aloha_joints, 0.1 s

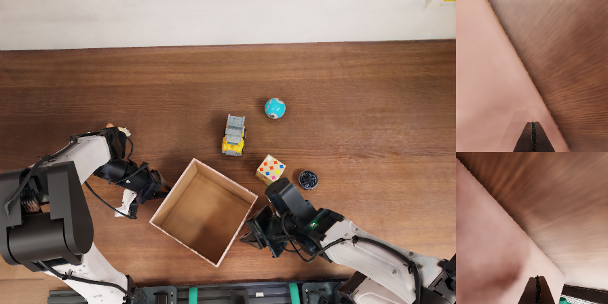R joints 38 80 24 -8 -36 99, 137 -16 37, -7 69 -72, -81 -46 -36, 0. L joints 6 112 61 -60 39 -113, 255 169 35, -19 -67 -72, 73 39 -56, 0. Camera 68 27 788, 37 -1 -93, -4 -100 0
[0.111, 1.955, 1.061, -1.040, 0.685, -1.967, 0.00, 0.667, 1.390, 0.420, -0.140, -0.623, 1.729, 0.00]

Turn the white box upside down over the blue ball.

[0.088, 1.938, 1.044, -1.043, 0.731, -1.988, 0.00, 0.682, 1.393, 0.459, -0.132, -0.599, 1.734, 0.00]
